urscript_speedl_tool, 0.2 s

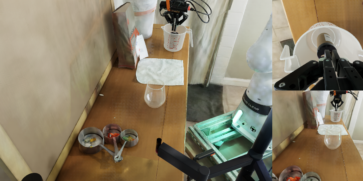R 206 551 1182, 1 100 9, -93 -2 38, 9. Camera 680, 0 64 77, 100 0 0

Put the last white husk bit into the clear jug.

speedl(in_tool([0.002, -0.001, 0.024, 0.01, 0.02, 0.01]), a=5)
rq_move(254)
